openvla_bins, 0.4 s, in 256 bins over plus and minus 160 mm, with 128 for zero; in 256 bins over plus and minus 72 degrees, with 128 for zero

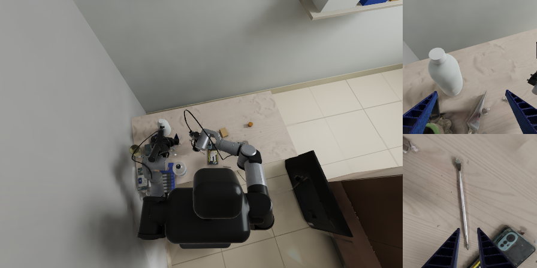R -11 96 1271, -15 19 97, 76 -61 24, 27. L -215 -3 1105, 9 -58 81, 99 11 -3, 103. Camera 1279, 1 -33 -94

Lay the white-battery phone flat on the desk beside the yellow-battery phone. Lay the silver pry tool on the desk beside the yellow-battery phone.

118 124 132 130 125 126 65 128 128 128 128 128 128 255
